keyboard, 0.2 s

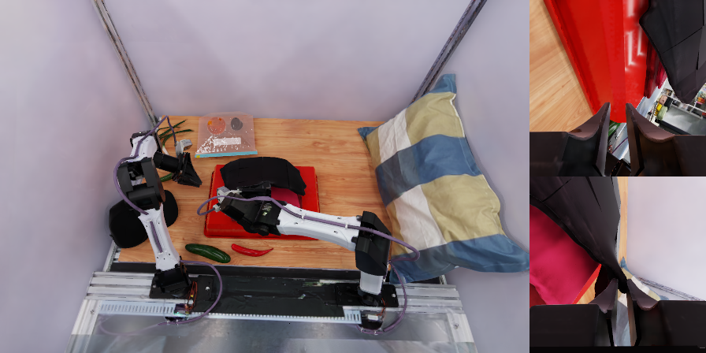R 8 773 448, -2 47 88, 3 -88 47, 9. L -240 888 530, 84 55 0, 55 -84 -7, 19. Camera 995, 1 85 53, 100 -1 0

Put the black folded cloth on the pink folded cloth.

R> f13 s10 k5 x9 L> x1
